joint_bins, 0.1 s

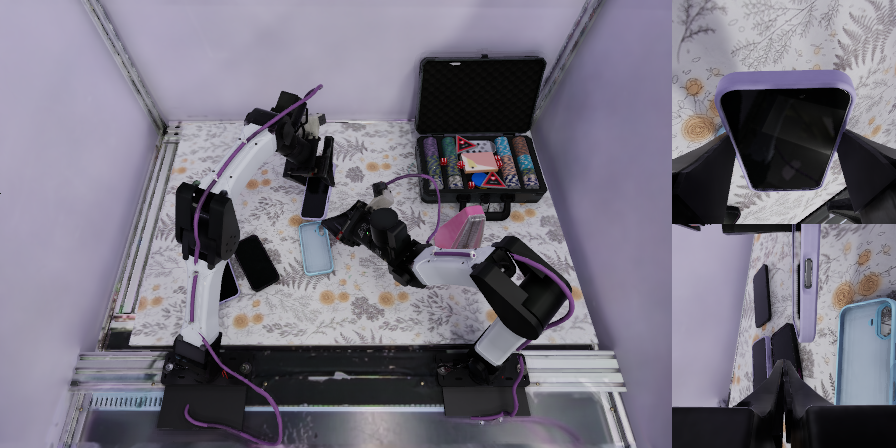R joints 44 94 39 40 2 60, 309 38 142, 71 65 -26, 18 -52 -83, 0. L joints -21 128 120 -60 22 -12, 431 63 139, 20 -48 -85, -29 -86 42, 75. Camera -171 6 965, 50 1 -87, 1 -100 -1

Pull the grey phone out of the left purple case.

128 128 128 127 128 128 0 128 128 128 128 128 128 99
